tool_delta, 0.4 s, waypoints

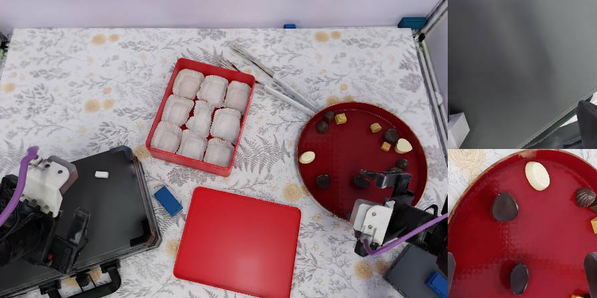R 259 621 133, -64 57 52, 20 -53 83, 88. L -270 576 67, 19 87 46, 91 1 -41, 83. Camera 755, 1 94 34, 100 -1 0

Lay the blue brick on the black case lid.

R500500500500500500500 L593584552498470544501
